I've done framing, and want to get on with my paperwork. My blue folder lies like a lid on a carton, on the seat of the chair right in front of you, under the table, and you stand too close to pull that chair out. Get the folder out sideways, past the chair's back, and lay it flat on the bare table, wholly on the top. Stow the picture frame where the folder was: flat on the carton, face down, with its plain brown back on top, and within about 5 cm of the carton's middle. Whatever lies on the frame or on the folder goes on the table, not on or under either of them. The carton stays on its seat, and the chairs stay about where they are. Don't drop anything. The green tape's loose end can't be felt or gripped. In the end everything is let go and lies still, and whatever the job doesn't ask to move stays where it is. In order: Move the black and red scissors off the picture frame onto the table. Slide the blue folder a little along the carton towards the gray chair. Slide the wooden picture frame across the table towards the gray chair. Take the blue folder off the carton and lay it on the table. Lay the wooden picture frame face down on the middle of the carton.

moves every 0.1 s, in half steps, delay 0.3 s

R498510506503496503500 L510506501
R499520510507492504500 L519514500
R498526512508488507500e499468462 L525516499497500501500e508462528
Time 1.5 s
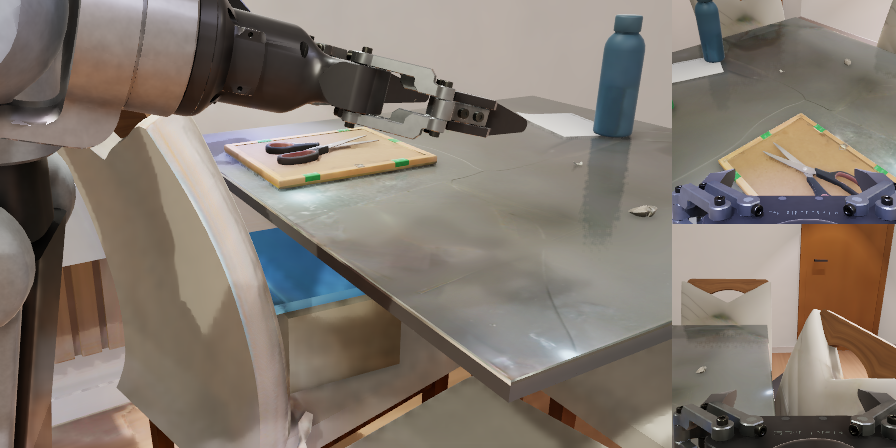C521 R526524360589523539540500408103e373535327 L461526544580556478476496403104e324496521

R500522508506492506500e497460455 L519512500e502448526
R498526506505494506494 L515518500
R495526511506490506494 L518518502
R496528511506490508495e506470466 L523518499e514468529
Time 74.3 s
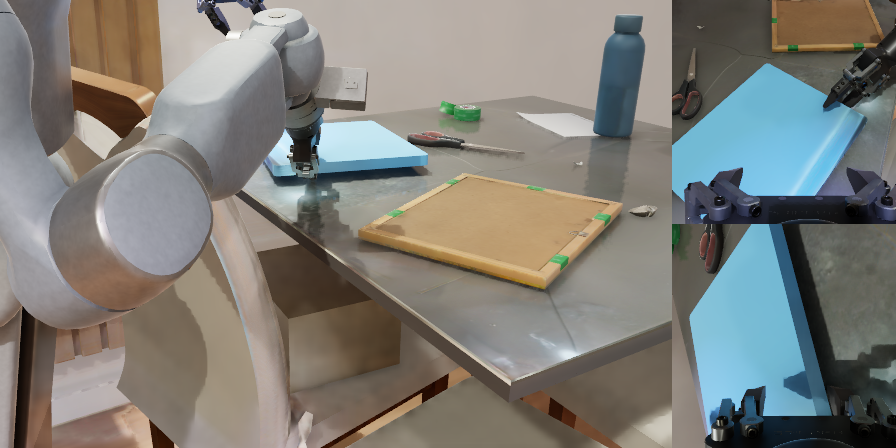C521 R491575502512562577490578438055e458547360 L464534544552575458438499422092e373416539

R521426465491494487500
R547444491486490479505
R564476509479488473505
R566498518477486472507e575448542
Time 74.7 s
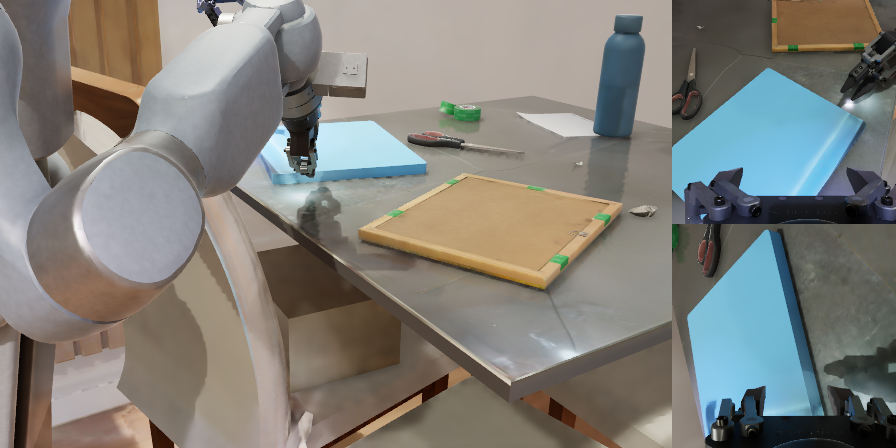C521 R491567493512565575495576435055e461544356 L464534544552575458438499422092e373416539

R566502516477486474505e570444538
R572504512477486472507
R569502513477486472505
R570506509480488471507
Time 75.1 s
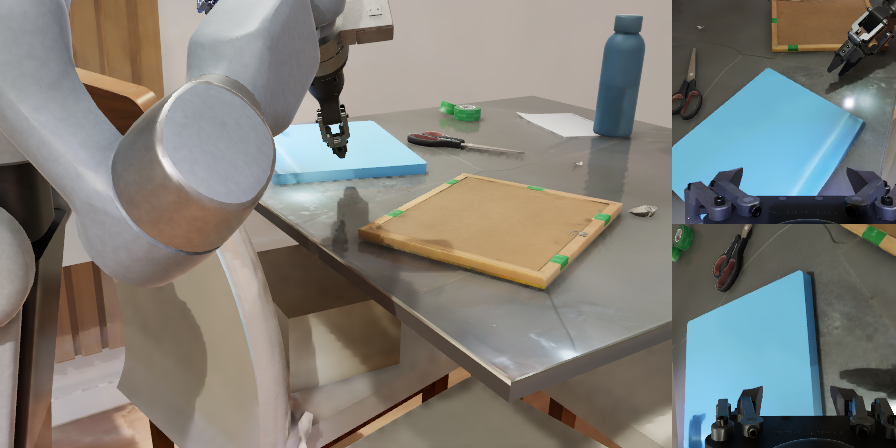C521 R504564495518573566515564425062e473535362 L464534544552575458438499422092e373416539

R570506509480486471505e552434522
R572510504480486471507e552428514
R579506501483486467505
R576512496485486468508
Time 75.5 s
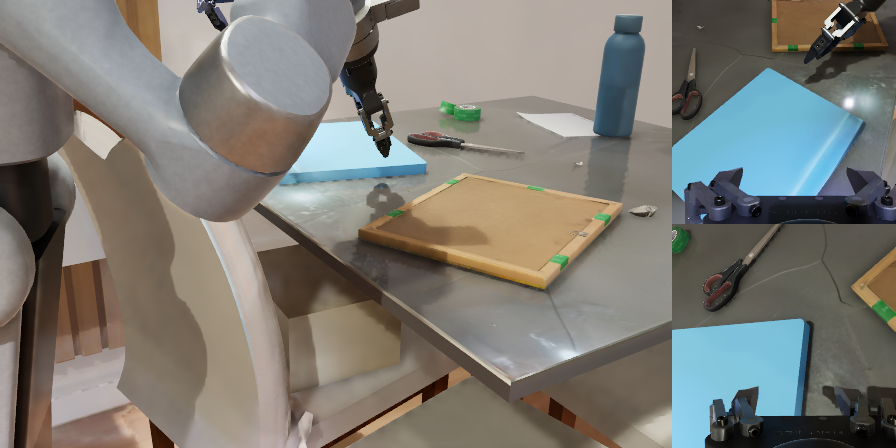C521 R518566496527578557535547419069e483525368 L464534544552575458438499422092e373416539

R573514493486488471506e531444501
R547508496491492481500e530442499
R555504486493492481506
R565508478493488477505
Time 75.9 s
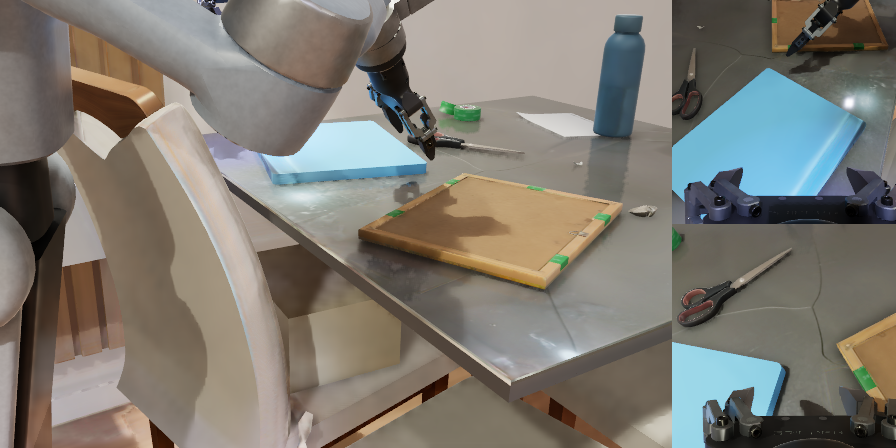C521 R533568496538576552552528420077e490515369 L464534544552575458438499422092e373416539

R562510477494490479500
R558506474495490484500e519450479
R563500467494486486500e520438475
R579494455493486483500
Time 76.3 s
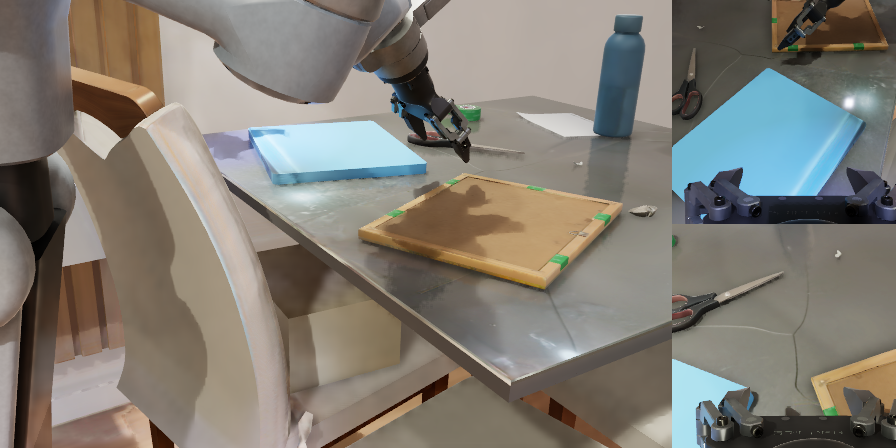C521 R544569493546573552562516423083e494506367 L464534544552575458438499422092e373416539

R549498469497492491500
R539492470495492496500
R539484468492486498500e514436488
R555478458490490497500e516424488
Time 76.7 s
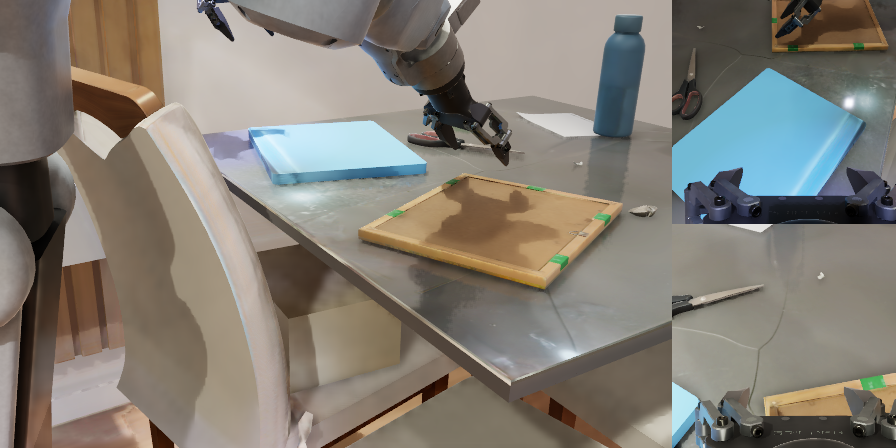C521 R555569487547570553569508428083e497497363 L464534544552575458438499422092e373416539

R549480465492492498500
R527488481496494499500
R523490480496496499500
R518490483496496501500e506448506
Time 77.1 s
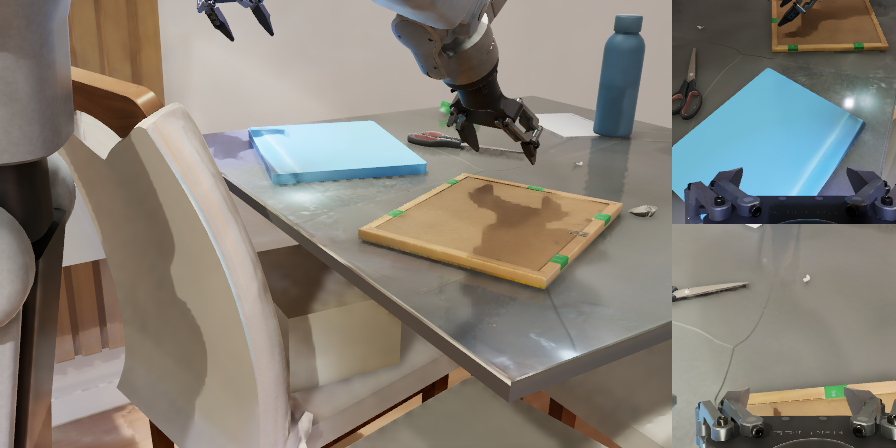C521 R562566481542573554576504435083e498488361 L464534544552575458438499422092e373416539

R522486484496496501500e508438509
R521484488494496498500
R513488493
R511492493497496501500
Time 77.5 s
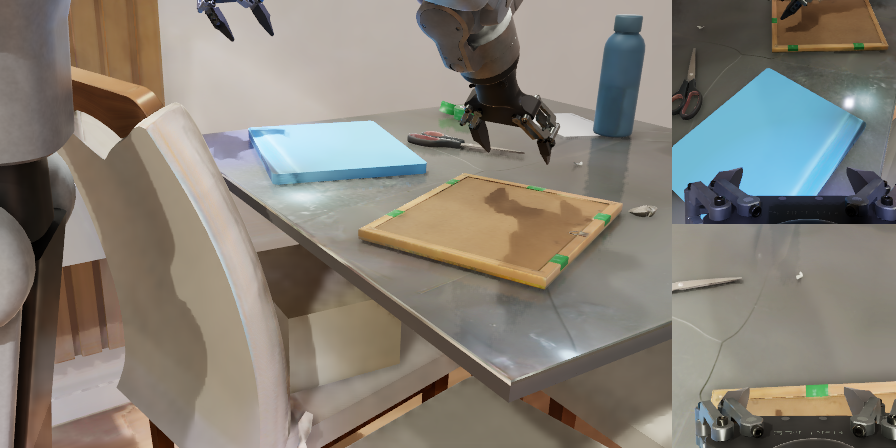C521 R565565477540575552578502437083e499482360 L464534544552575458438499422092e373416539

R511490491e503456511
R516488490498498499500e504448516
R509488497
R506494502
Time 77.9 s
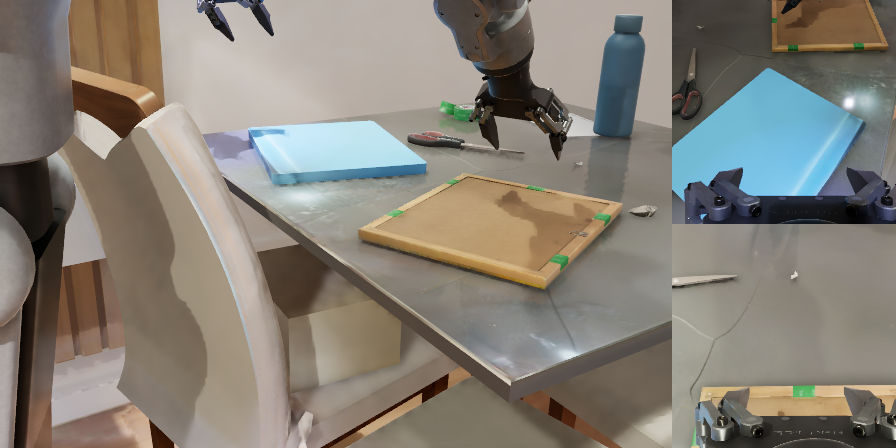C521 R567564475538577552579502439083e500475361 L464534544552575458438499422092e373416539

R501498504
R500496506
R500496506
R501496504
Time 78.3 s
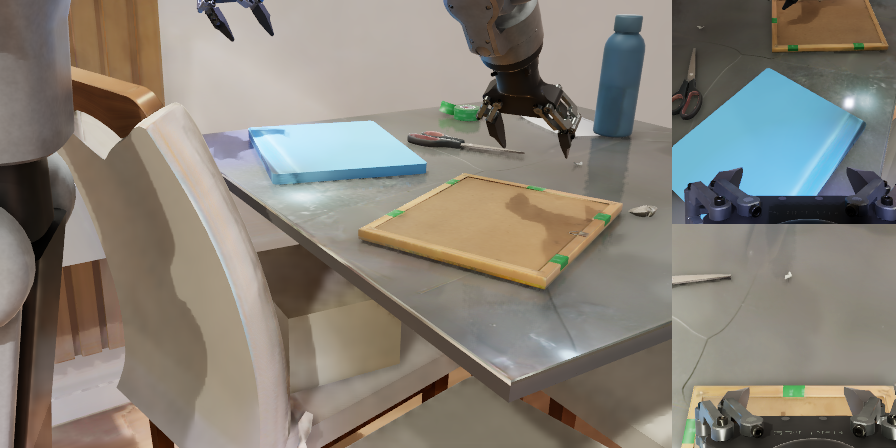C521 R568563474538577551580501440083e500471362 L464534544552575458438499422092e373416539

R501496503
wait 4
R507516511
R515532519
R516548524
R521552521e504520549
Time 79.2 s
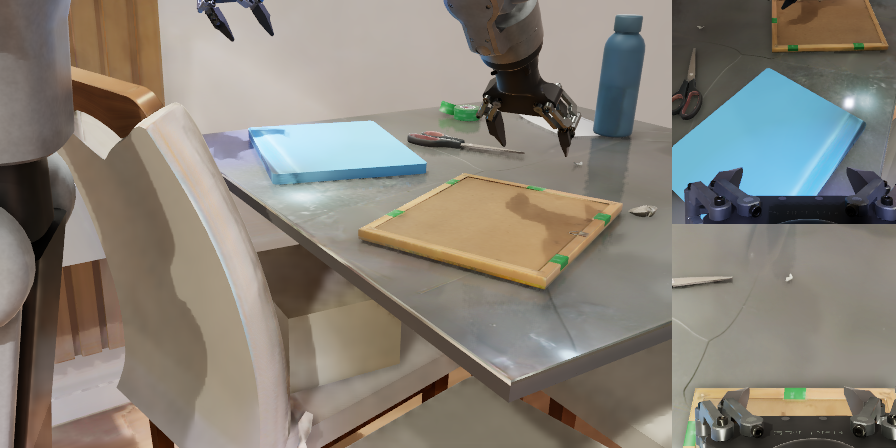C521 R569563476538576552580501440083e500472365 L464534544552575458438499422092e373416539

R522550524e500522552
R525550522
R523548520
R522546517
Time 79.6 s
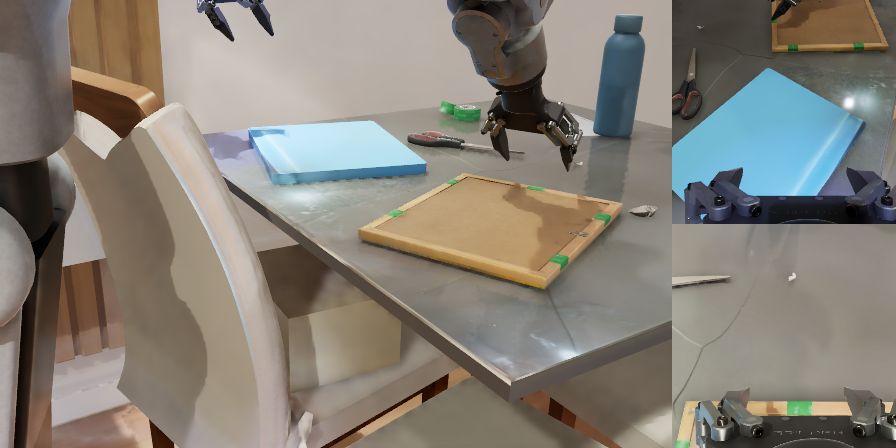C521 R573573482538576552580501440083e500477374 L464534544552575458438499422092e373416539

R507528498
R493514481
R479506466
R468502461497496501500
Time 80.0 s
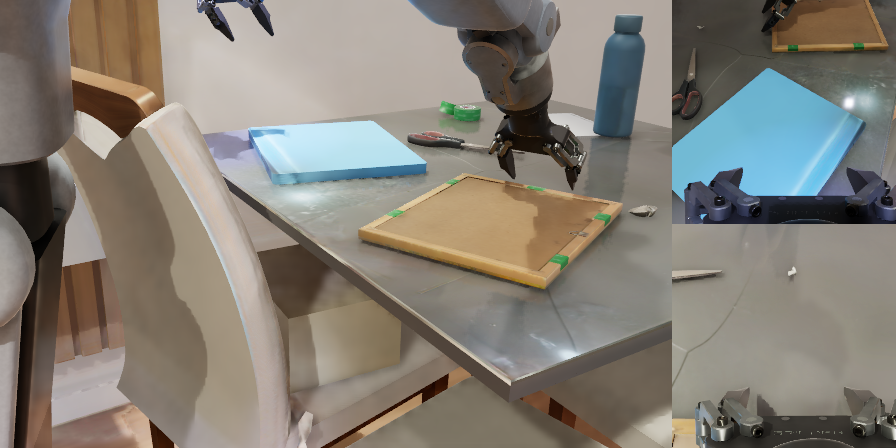C521 R575579486538576552580501440083e500480378 L464534544552575458438499422092e373416539

R459504456
R457506451497494501500
R455508450
R453508448498496499500e493496435
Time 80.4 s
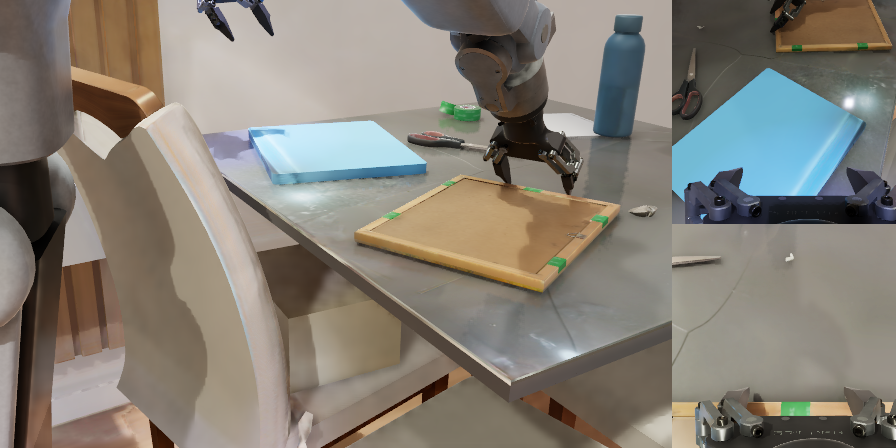C521 R571579478538577552581501441083e500479371 L464534544552575458438499422092e373416539

R453508450500494500500e492496437
R450510451499494502500
R452508452497494503500
R453508450497494501500
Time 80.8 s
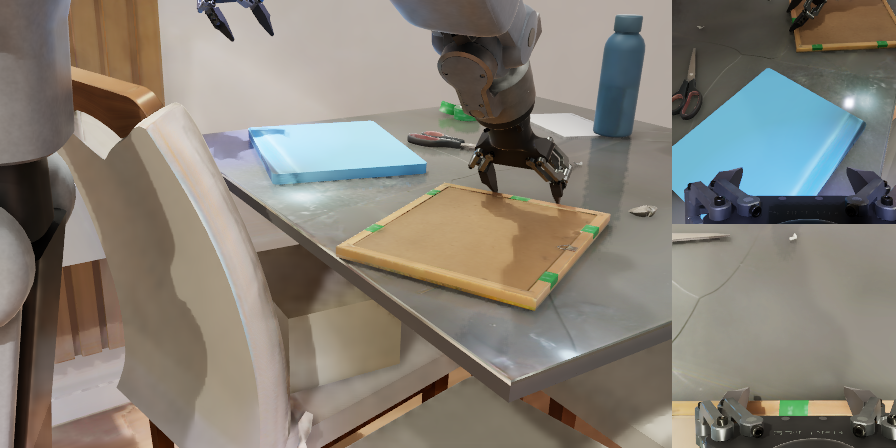C521 R564578469537576553582500443083e499476359 L464534544552575458438499422092e373416539

R455508450
R455508450499496502500
R476484482
R500460508
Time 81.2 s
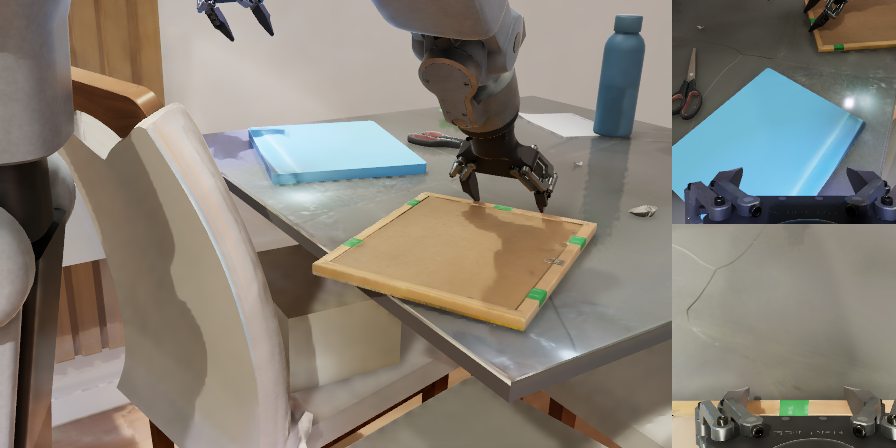C521 R557578460535576554584500445083e497474350 L464534544552575458438499422092e373416539

R500446515512504502500
R490448499524510503500
R478478476531514508500
R470494480535514509500
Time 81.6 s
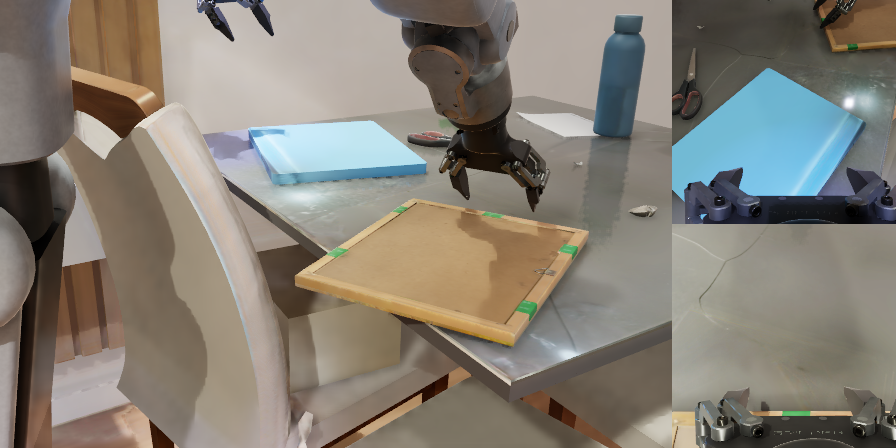C521 R554571459534574558583505445083e494473341 L464534544552575458438499422092e373416539

R463504476536514511494
R465500477537514509494
R467498473535514509492
R463498472534514511495e450552438
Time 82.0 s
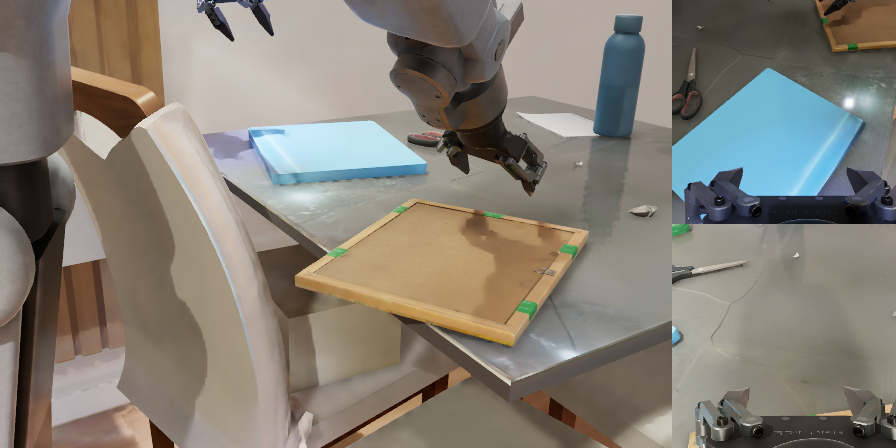C521 R551568455537561570577521440082e489477331 L464534544552575458438499422092e373416539

R461496469537516509494e445552441
R461496465537516509500
R456496461534514511494
R459492458534516511500
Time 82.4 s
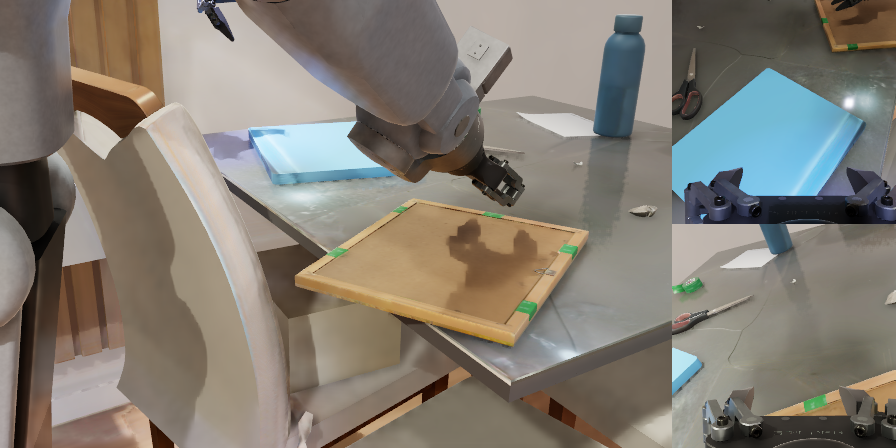C521 R545566450543543579569541440074e480485319 L464534544552575458438499422092e373416539

R453492454534516511494
R450492451534514511500
R451490447534514513494e435530459
R450490445534516513500e433528460
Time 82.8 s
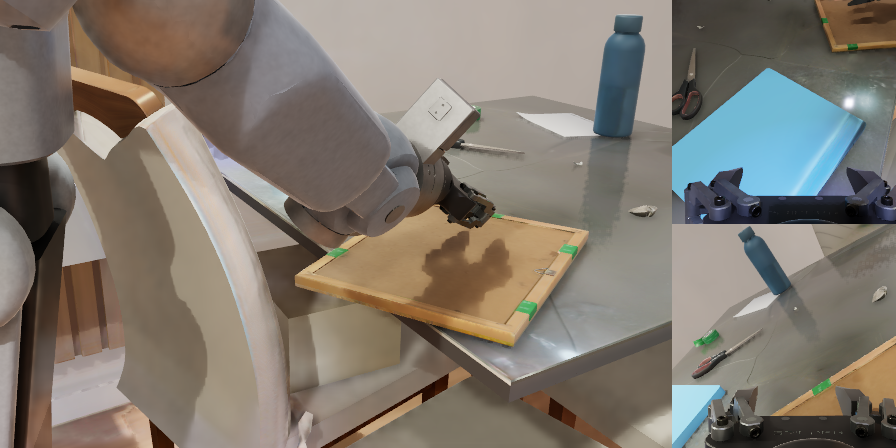C521 R536563441551523583559562447067e468493309 L464534544552575458438499422092e373416539

R466496462520510508500
R463498463518508510495
R462484453524512510500
R460498454520510510500
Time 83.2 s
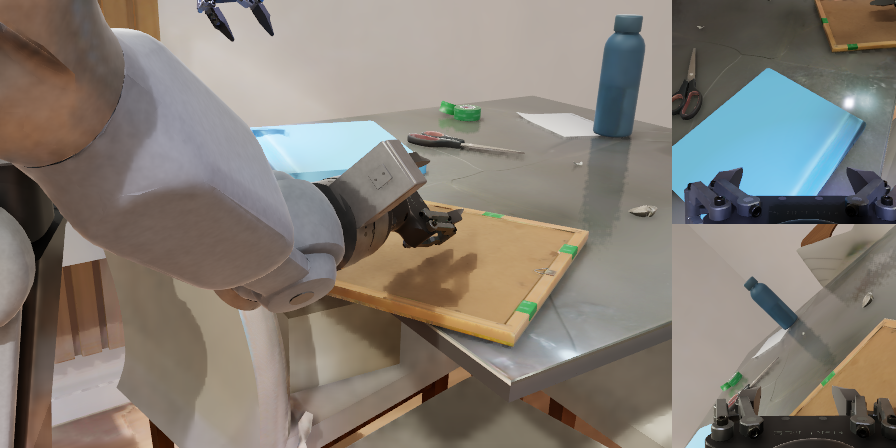C521 R529562433557511582550574455062e459496303 L464534544552575458438499422092e373416539

R459496456520508510495e451506476
R458492447522510511495e443504474
R457498443521512515500
R456500447519510514495
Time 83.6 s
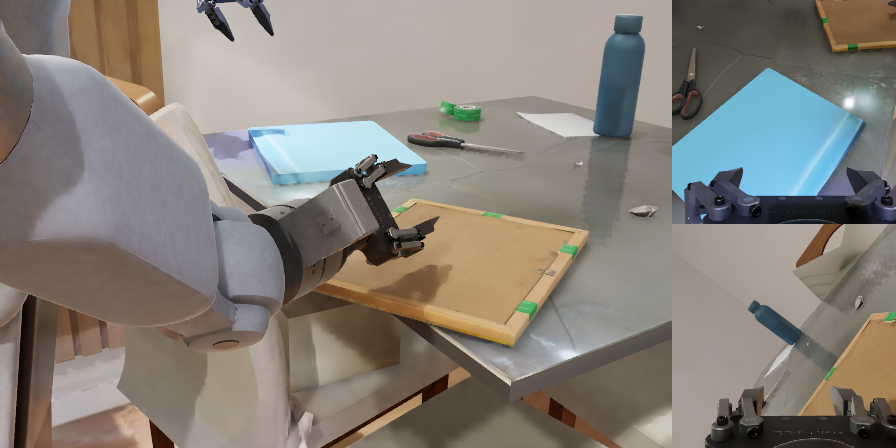C521 R523559425562501579543583465057e451496299 L464534544552575458438499422092e373416539

R452502445519510514500
R451508443518510516500
R448516446519510519500
R448524446517512520500e460498488
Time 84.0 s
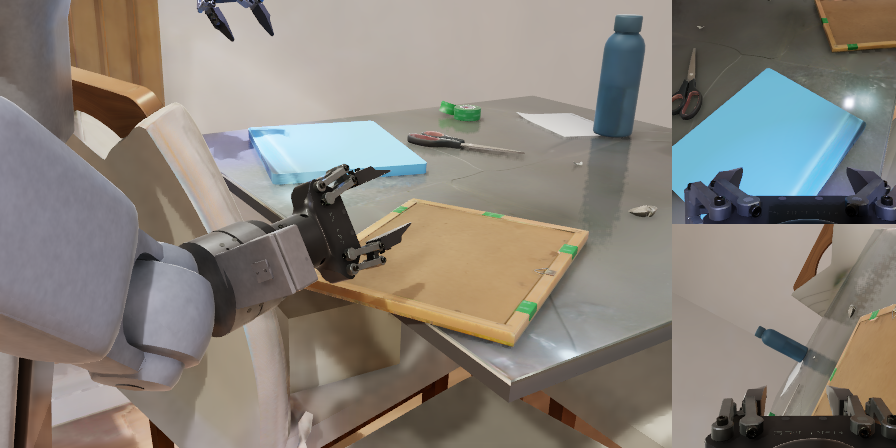C521 R514558413568496573533591474051e443496295 L464534544552575458438499422092e373416539

R450528451515510519500e462498488
R457540462516512524500
R463556472515512528500
R469548484510508522500
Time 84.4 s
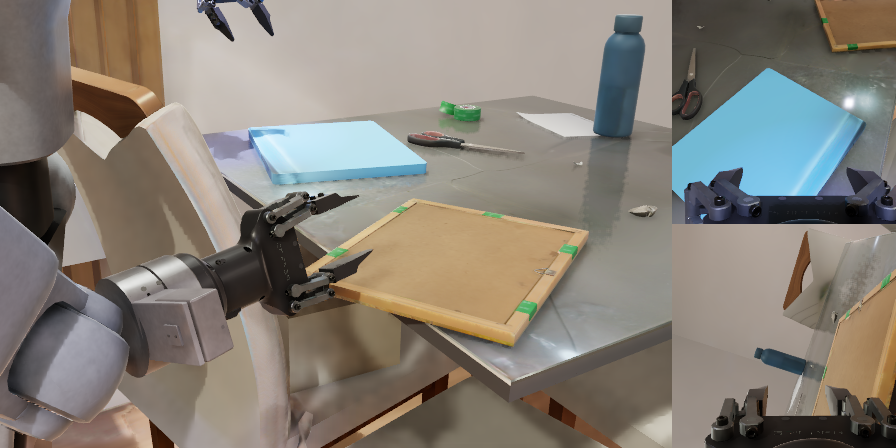C521 R504562402575496566517598486051e436495292 L464534544552575458438499422092e373416539

R485554502511506520500
R496560511512506523500
R496550513509506518500
R510528516506504506500e487534509
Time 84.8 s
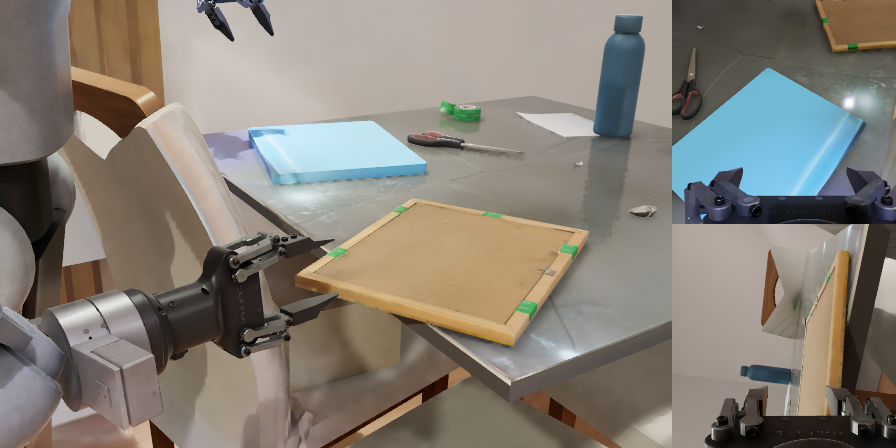C521 R500571399579502561503600493051e434498293 L464534544552575458438499422092e373416539

R521512521e486536510
R524510518504500499500
R515508513
R511506512
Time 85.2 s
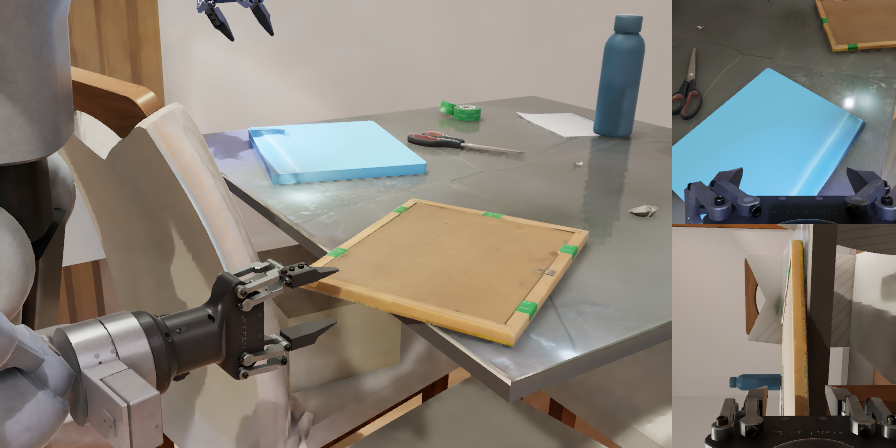C521 R502577403581505559496600498051e434505295 L464534544552575458438499422092e373416539

R514500510501500498500
R514500510
R514502510503500497500
R514500510e490518505
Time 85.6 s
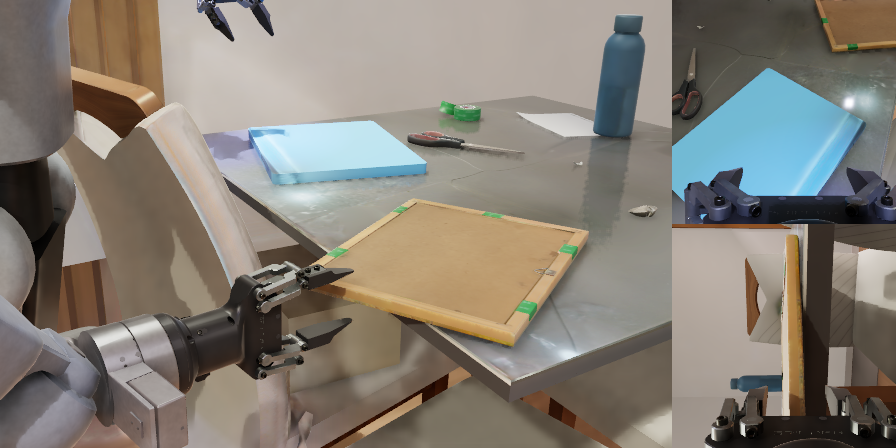C521 R505578405580503559496600500051e434509297 L464534544552575458438499422092e373416539

R514500510e488516505
R507504504
R499504502
R497502501
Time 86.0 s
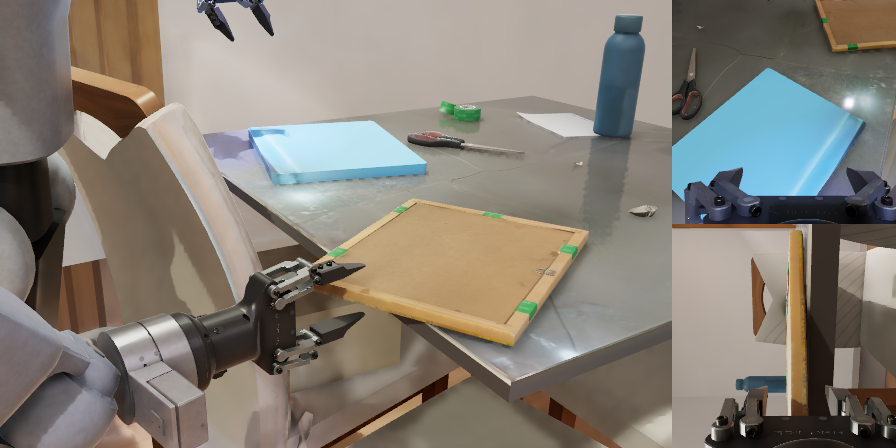C521 R508578407581501559498600501051e434511298 L464534544552575458438499422092e373416539

hold
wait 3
R497500501500500500460
R499500502501500498460
R500500500501500498460
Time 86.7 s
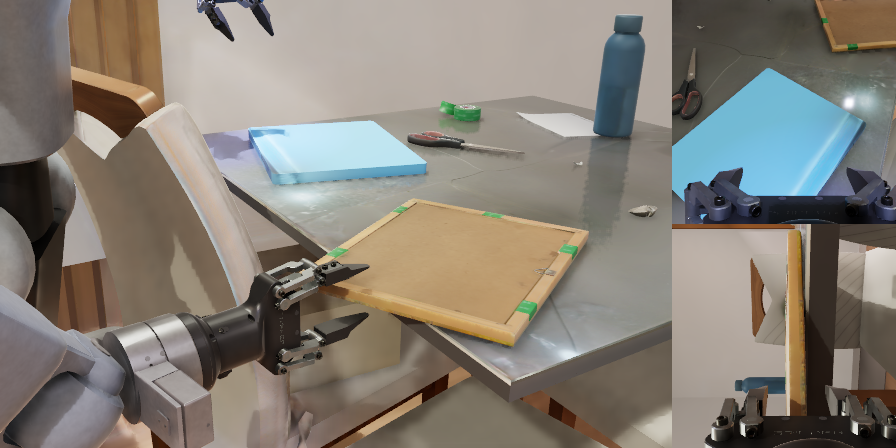C521 R508579407581501559498600501051e433512298 L464534544552575458438499422092e373416539

R500500500500500500478
R501500498500500500486
R501500498500500500486
R501500498500500500486
